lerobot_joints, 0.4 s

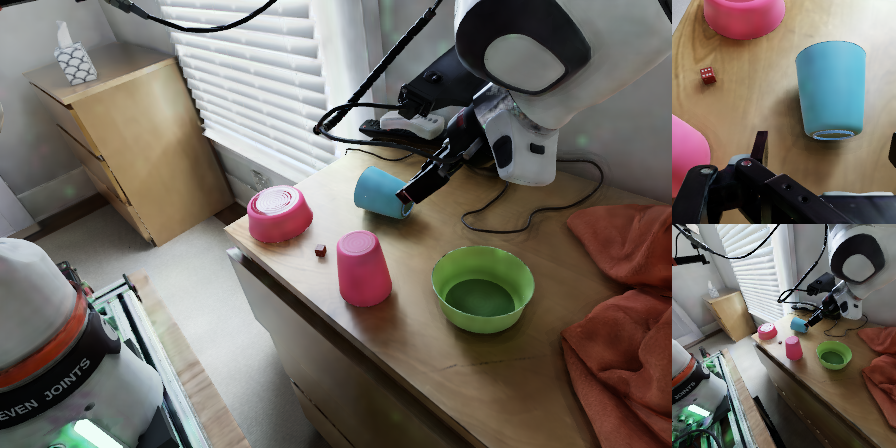R joints -24 26 7 -119 37 113 30, 488 -11 92, -19 68 -71, 96 28 2, 88. Camera 124 -398 450, 38 69 -62, 79 -59 -16
{"j1.pos": -24.2, "j2.pos": 25.8, "j3.pos": 6.8, "j4.pos": -118.9, "j5.pos": 37.1, "j6.pos": 113.0, "j7.pos": 30.3, "grip.pos": 100}

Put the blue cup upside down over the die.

{"j1.pos": -24.9, "j2.pos": 29.4, "j3.pos": 6.9, "j4.pos": -115.3, "j5.pos": 39.1, "j6.pos": 110.5, "j7.pos": 31.0, "grip.pos": 100}
